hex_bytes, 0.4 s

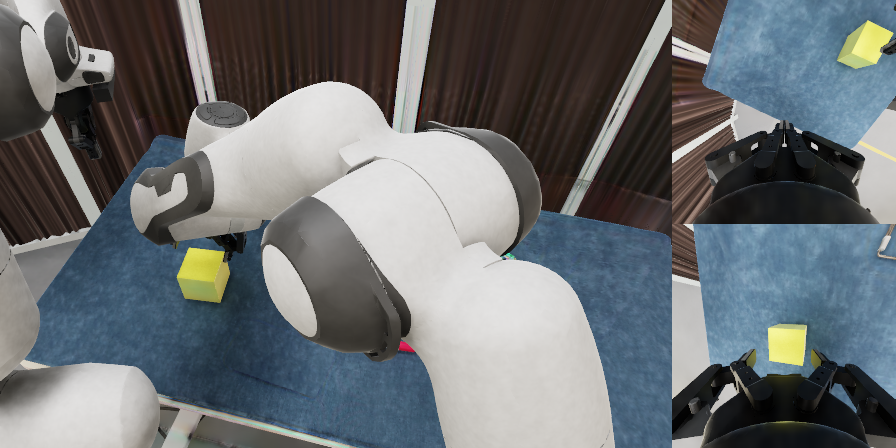R -243 758 599, -27 96 4, 95 28 -13, 85. L -460 668 770, -1 100 0, 22 1 -98, 1. Camera 872, 0 75 66, 100 0 0

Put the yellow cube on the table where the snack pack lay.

7FF7FF809800800800000800800800800800800FFF
